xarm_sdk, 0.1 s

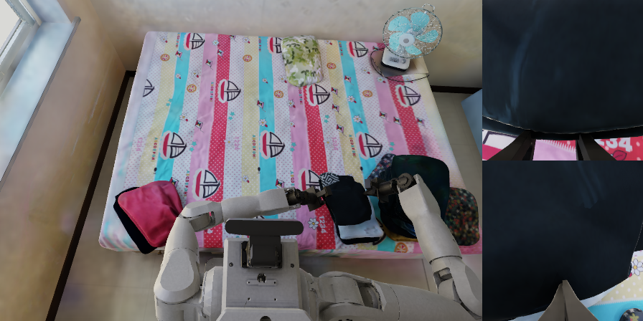R 437 -537 191, 5 46 -89, 99 -11 0, 0. L 420 -344 151, 17 -77 -61, -97 -23 1, 33. Camera 20 55 1391, 43 0 -90, 2 -100 1
right.set_servo_cartesian([437.4, -537.2, 190.6, 179.9, -27.4, 83.5])
right.set_gripper_position(0)
left.set_servo_cartesian([419.6, -343.6, 151.0, 178.8, -52.6, -75.9])
left.set_gripper_position(313)

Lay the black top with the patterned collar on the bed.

right.set_servo_cartesian([451.3, -513.7, 198.6, 179.5, -28.7, 84.5])
left.set_servo_cartesian([430.6, -329.3, 165.5, 179.7, -54.4, -77.8])
left.set_gripper_position(309)
